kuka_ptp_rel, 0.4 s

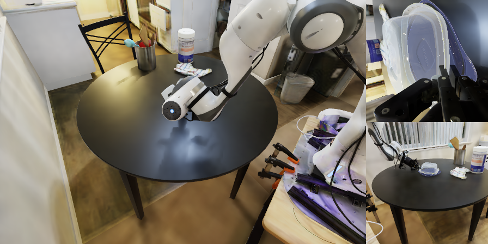R joints 22 46 -2 -100 -76 120 52, 671 47 34, 39 -76 -52, -24 46 -86, 9. Camera 208 678 631, 43 -58 -69, -79 -61 2

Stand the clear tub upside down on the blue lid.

PTP_REL {A1 0.03, A2 -0.29, A3 -0.03, A4 -0.30, A5 0.19, A6 0.20, A7 -0.11}
GRIP(0.2)
